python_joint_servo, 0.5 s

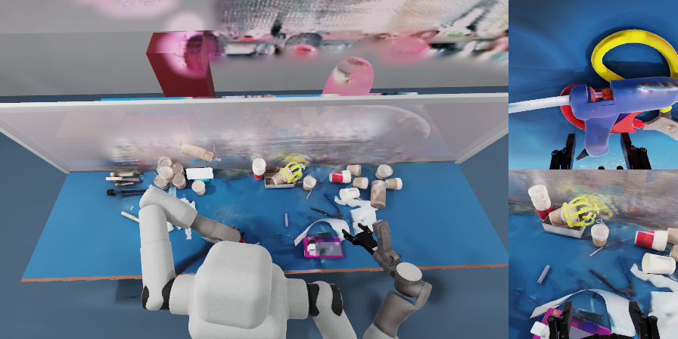R joints -54 29 79 -127 32 42 67, 258 -441 261, 75 32 -58, 37 -93 -3, 70. L joints -91 20 126 -124 17 37 -63, 262 66 27, 24 6 -97, -28 96 0, 56. Camera 5 -42 1180, 49 2 -87, 4 -100 0
right.servo_j([-0.939, 0.512, 1.378, -2.214, 0.562, 0.739, 1.177])
right.gripper.move(0.070)
left.servo_j([-1.597, 0.343, 2.199, -2.166, 0.295, 0.641, -1.108])
left.gripper.move(0.056)

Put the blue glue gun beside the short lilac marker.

left.servo_j([-1.592, 0.340, 2.201, -2.163, 0.295, 0.653, -1.105])
left.gripper.move(0.000)
